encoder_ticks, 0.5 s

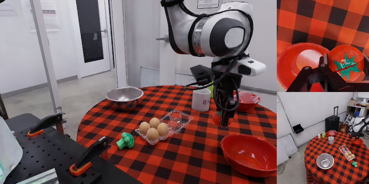R joints -33 44 5 -108 -11 153 41, 555 -285 110, 1 -2 -100, 87 50 0, 57. Camera -16 -399 416, 73 59 -36, 62 -78 -3
1667,2552,2110,817,1923,3793,2514,57

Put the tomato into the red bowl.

1565,2623,2111,976,1948,3695,2378,17
